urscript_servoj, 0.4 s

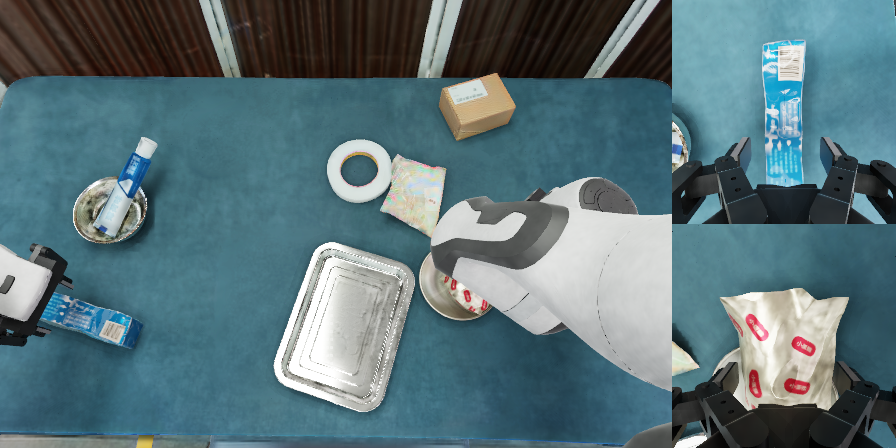R joints 12 13 -11 -150 38 166 -35, 439 -262 30, 9 12 -99, -70 -70 -15, 85. L joints 9 -6 17 -157 3 151 85, 358 413 105, 0 -1 -100, -96 29 0, 62. Camera 198 -21 831, 37 1 -93, 0 -100 -1
servoj([0.2154, 0.2314, -0.1850, -2.6160, 0.6654, 2.8913, -0.6055]) # right
rq_move(0) # right
servoj([0.1520, -0.1017, 0.2897, -2.7433, 0.0468, 2.6386, 1.4771]) # left
rq_move(70) # left

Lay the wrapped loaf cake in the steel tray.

servoj([0.2003, 0.2596, -0.1733, -2.5941, 0.7026, 2.8952, -0.6550]) # right
rq_move(43) # right
